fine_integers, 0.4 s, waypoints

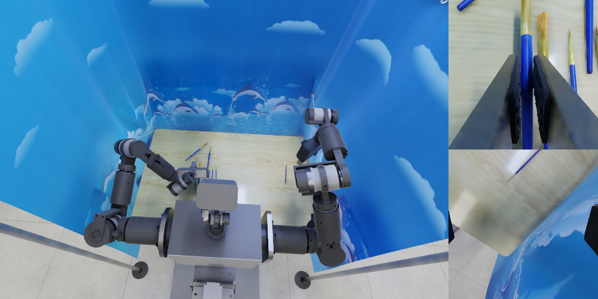R 382 -392 322, 1 -1 -100, 64 -77 2, 86. L 420 151 50, 55 2 -83, 6 -100 2, 7. Camera -176 -17 1273, 52 1 -85, 5 -100 2
38225,-39166,32225,29346,10697,109,8600,42004,15071,4999,30052,1054,9072,741

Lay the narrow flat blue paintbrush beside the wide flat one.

38200,-39166,32224,29346,10696,113,8600,41090,15717,2091,30101,993,9111,0
